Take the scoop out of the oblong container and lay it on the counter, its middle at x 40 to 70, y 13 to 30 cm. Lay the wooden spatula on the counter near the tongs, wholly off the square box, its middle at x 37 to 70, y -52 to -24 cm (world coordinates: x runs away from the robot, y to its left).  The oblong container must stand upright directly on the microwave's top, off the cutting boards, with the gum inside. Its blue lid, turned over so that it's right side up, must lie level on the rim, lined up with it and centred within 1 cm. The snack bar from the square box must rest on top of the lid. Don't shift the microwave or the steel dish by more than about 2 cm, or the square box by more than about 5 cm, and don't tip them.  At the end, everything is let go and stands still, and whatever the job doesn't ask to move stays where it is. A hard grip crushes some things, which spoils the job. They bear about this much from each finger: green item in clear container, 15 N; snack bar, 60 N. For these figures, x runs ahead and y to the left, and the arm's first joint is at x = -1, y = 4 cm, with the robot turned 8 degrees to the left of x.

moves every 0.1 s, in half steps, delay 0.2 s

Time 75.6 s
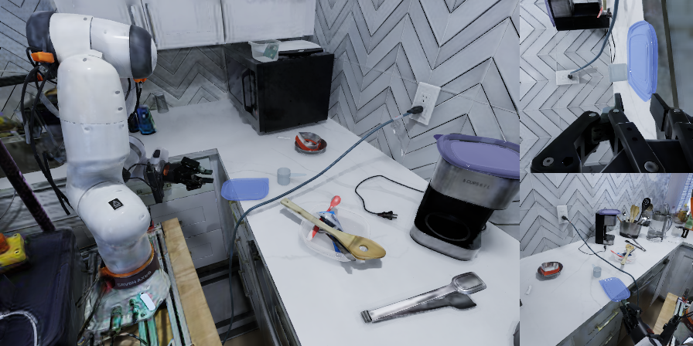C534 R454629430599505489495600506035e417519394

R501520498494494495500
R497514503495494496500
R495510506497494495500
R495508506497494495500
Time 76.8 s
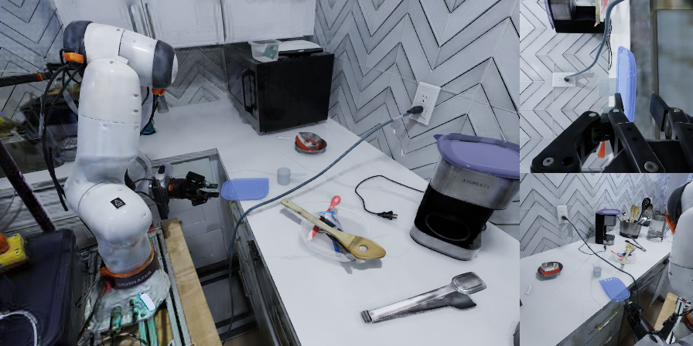C534 R458636422599502489498600500035e424525402

R488498521
R490500515
R495500509
R499502504
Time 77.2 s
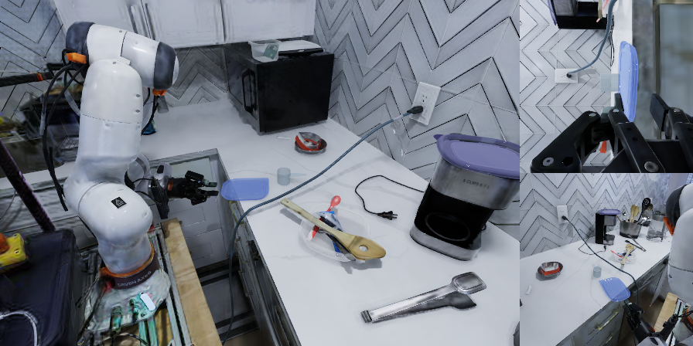C534 R457635425600500491500600501035e424526403

hold
hold
hold
hold
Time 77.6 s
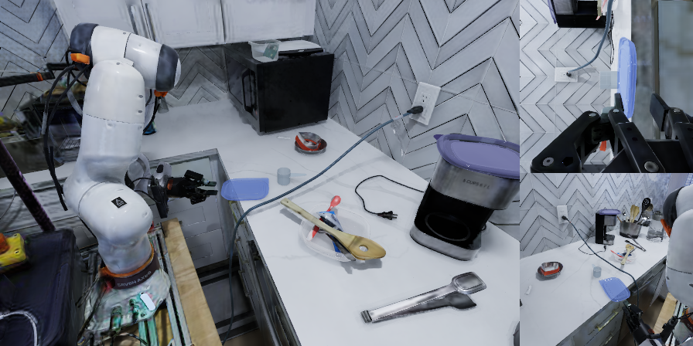C534 R456635425600501491499600500035e425526404

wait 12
R521498496
R541498494
R549498493
R547500492
R538500494
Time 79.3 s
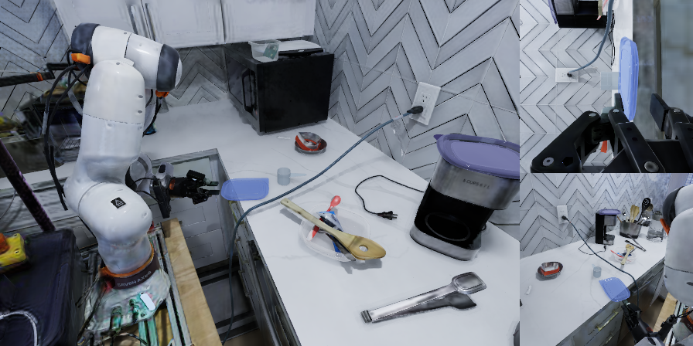C534 R460635425600499491501600501035e426526403

R529500495
R520500498
R511500499
R506500499
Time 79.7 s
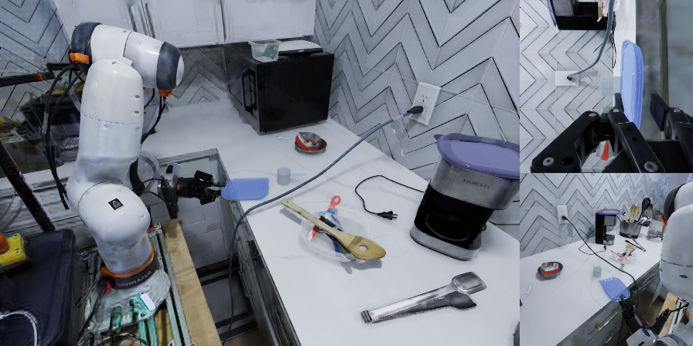C534 R466635424599499490501600501035e427525401

hold
R503502500499496504465
R503500500497498503465
R501498498499498502468
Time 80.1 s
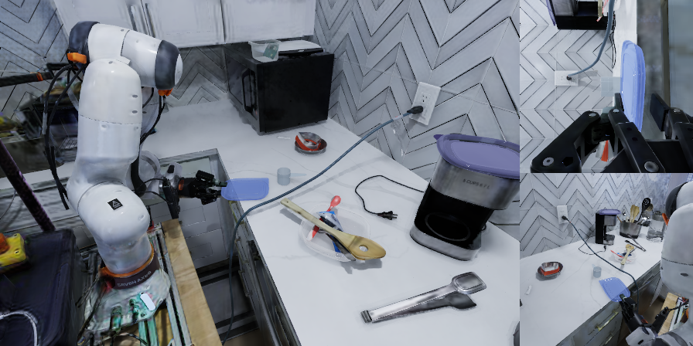C534 R466635424600500491500600501032e426524400

R500498500499500502478
R499500502500500500488
R499500502500500500491
R499488504500500500491
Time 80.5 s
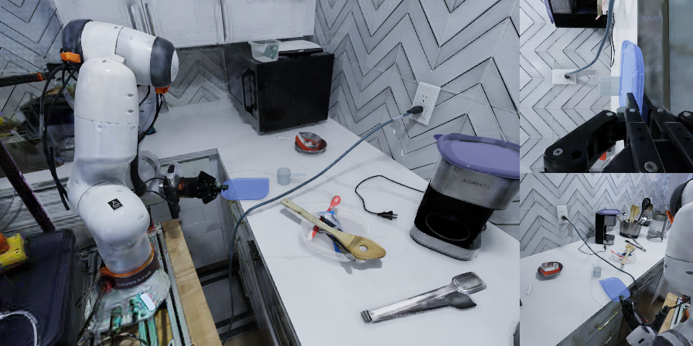C534 R467635424600501491499600500010e425523399

R498474509500500500491
R500450526503500505491
R503428541508500509491
R505406551511502512491
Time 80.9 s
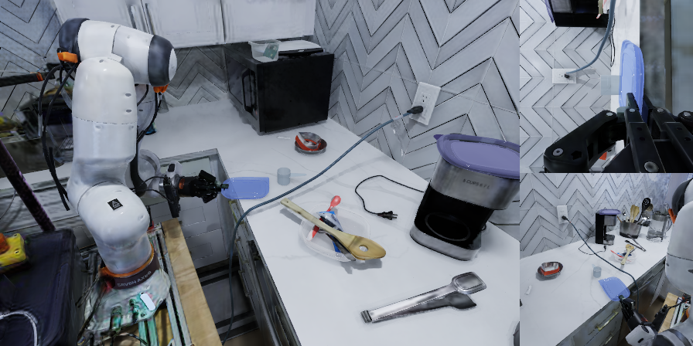C534 R467634426600502492498600500010e421521394

R507388555512502510491
R508380557514502511491
R506380559516502513491
R503412541512502510491
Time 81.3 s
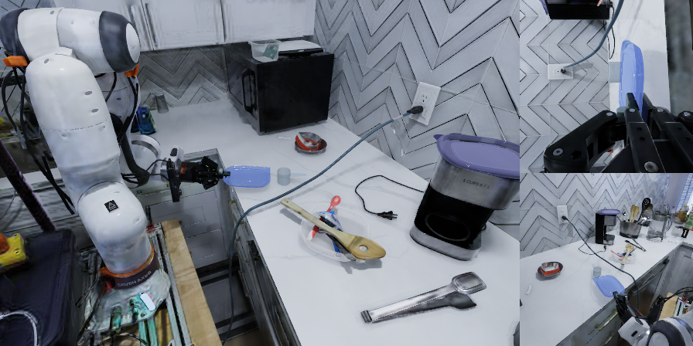C534 R469623435599510493490599504009e407514379

R501444521508504506491
R495476506506504505491
R491500498503506505491
R491510495503506505491
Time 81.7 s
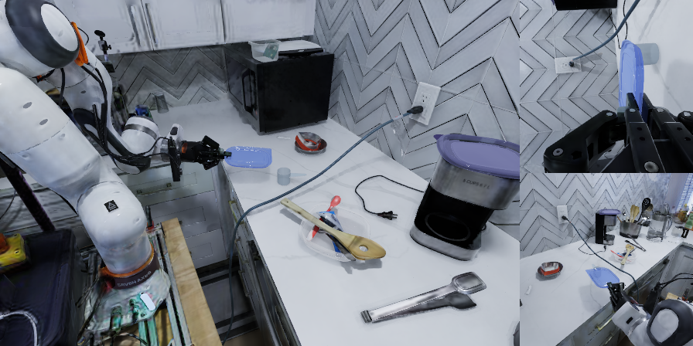C534 R470610440599512494489599508009e393512365

R492512494502506504491
R493510497502504504491
R493508499
R495506503
